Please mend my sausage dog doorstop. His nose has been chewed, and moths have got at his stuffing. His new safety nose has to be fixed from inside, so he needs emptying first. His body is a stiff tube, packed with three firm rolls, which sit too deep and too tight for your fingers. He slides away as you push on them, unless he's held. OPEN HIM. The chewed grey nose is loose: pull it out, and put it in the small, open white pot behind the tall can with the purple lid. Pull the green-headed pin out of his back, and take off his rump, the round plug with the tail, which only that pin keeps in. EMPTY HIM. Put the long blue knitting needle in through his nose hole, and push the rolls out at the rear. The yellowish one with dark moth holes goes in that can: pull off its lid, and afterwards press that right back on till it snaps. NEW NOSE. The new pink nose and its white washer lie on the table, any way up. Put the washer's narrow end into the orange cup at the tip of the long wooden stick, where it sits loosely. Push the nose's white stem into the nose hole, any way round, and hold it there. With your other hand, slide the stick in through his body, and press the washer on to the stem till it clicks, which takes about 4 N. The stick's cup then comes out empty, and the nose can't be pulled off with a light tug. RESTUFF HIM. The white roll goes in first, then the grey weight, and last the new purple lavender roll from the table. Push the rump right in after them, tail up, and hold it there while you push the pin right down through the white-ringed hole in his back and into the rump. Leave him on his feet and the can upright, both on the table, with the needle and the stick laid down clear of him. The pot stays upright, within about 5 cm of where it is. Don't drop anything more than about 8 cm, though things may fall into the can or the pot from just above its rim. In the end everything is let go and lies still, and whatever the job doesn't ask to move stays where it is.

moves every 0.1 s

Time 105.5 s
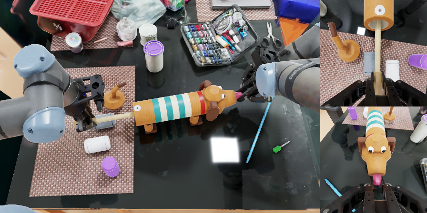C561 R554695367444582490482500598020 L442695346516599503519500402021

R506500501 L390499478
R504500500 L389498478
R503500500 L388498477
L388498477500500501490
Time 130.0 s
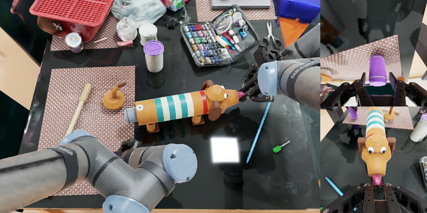C561 R556695367444582490482500598020 L458700315439576522466500406061

L500500499500500500460
hold
L500499500500500500460
L500499500500500500460
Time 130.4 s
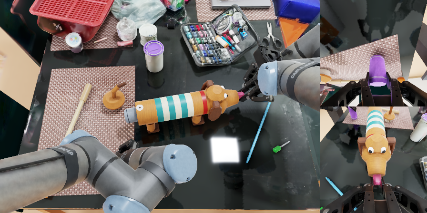C561 R556695367444582490482500598020 L458700315439576522466500406042

L500499500500500500460
L501492500500500500460
L501485500
L501472502499499496490
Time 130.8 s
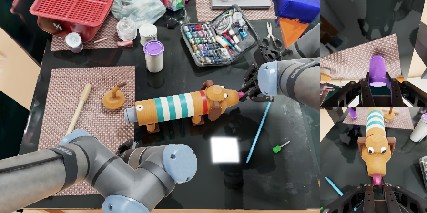C561 R556695367444582490482500598020 L458698315439576522466500406042

L500462505498498493490
L498468512494494481490
L496476519491490471490
L495488525489486461490
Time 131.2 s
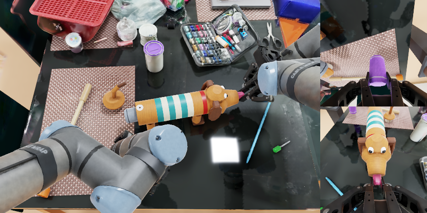C561 R556695367444582490482500598020 L457691317449585515470499404042

L495496530488484454490
L495500533490483450490
L495502534491483447490
L495502536494482446490
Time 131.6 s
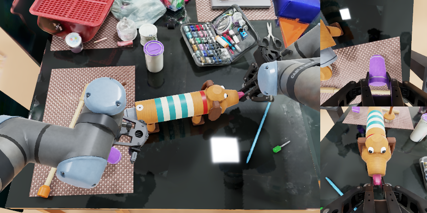C561 R556695367444582490482500598020 L456692323485599500484498401042

L494502537496482445490
L494502538499482445490
L493501538500481445490
L493500539503481445490
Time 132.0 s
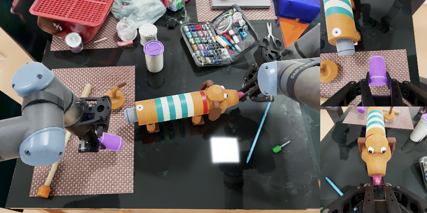C561 R556695367444582490482500598020 L455693332531595498499498400042

L492500539504481445490
L495501541505482452490
L498503543506484458490
L502504539505488470490
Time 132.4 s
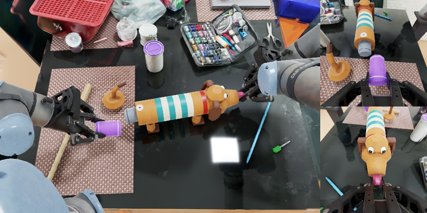C561 R556695367444582490482500598020 L454693341567574508513499401042

L505505535504492481490
L505504524502496489490
L503503517501498495490
L502502510
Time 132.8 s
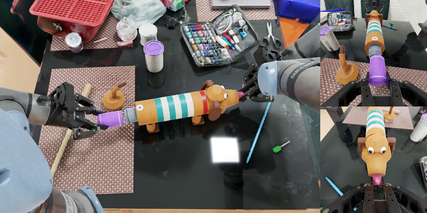C561 R556695367444582490482500598020 L455694347575565513518500402042

L501501505
L500500503
hold
hold
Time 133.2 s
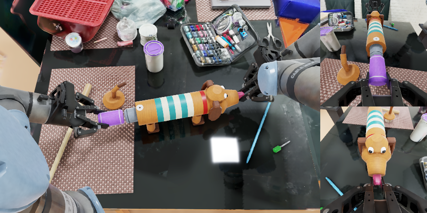C561 R556695367444582490482500598020 L456694348575565513518500402042

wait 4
L506501500
L512502501500499501490
L521502503
L529502504
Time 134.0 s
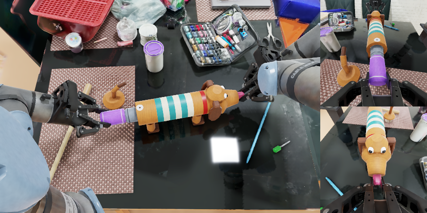C561 R556695367444582490482500598020 L458695349575565514518500402042

L534501505
L537501505
L538501505
L539501505
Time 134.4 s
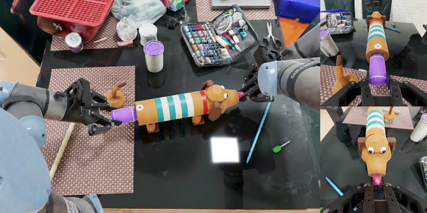C561 R556695367444582490482500598020 L466695351574565514519500402042

L536500505
L533500504
L524500502500500500514
L516500501500500500514
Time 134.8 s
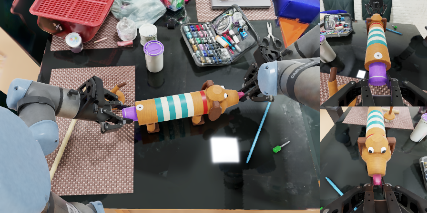C561 R556695367444582490482500598020 L474695352574565514519500402042

L509500500500500500514
L505501499500500500514
L503501499500500500510
L502501499
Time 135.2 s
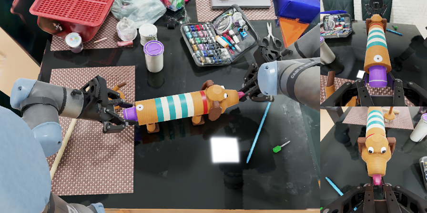C561 R556695367444582490482500598020 L475695352574565515519500402056

hold
hold
hold
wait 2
L494494499
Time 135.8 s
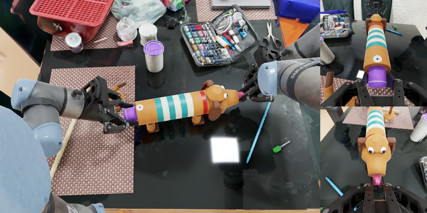C561 R556695367444582490482500598020 L476695352574565514519500402056

L489488498
L481476500499500505500
L474467502498500510500
L479466510496499523487
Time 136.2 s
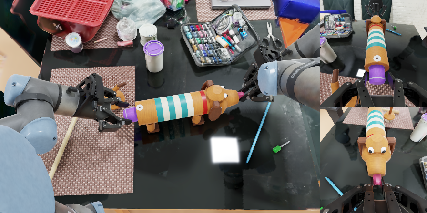C561 R556695367444582490482500598020 L472691352572568514519500402056

L485468516494498535487
L494473523492497546479
L500475528490496553479
L503477533490496556491
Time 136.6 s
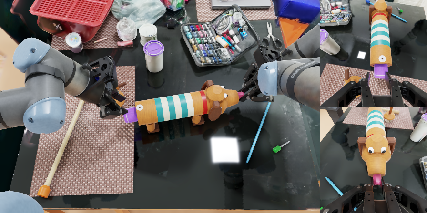C561 R556695367444582490482500598020 L469685356544589507520498402039

L505478536490496558493
L507481537490496559500
L508483537489496559500
L509486538489497559500
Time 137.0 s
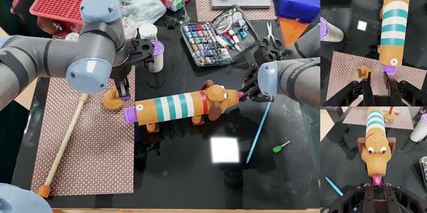C561 R556695367444582490482500598020 L470681364497600497524498403035

L510488538488497559500
L511491537488498557500
L511492536488498554500
L509494529490499544500
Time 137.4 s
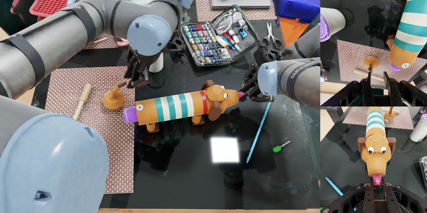C561 R556695367444582490482500598020 L472679372452586485528499404035

L508495524492499535500
L505497516495500523500
L504498510497500514500
L502499506498500507500
